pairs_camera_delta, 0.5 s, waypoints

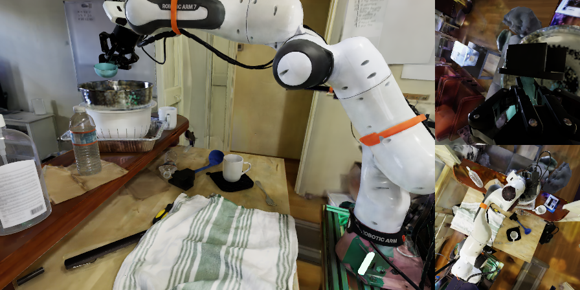R -372 -281 803, -64 54 55, 76 51 40, 21. Camera 507, 5 -93 -37

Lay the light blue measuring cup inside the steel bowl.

position x=-10 y=+3 z=+6 rotation rx=-0.8 ry=-0.7 rz=+0.4 grip=-21
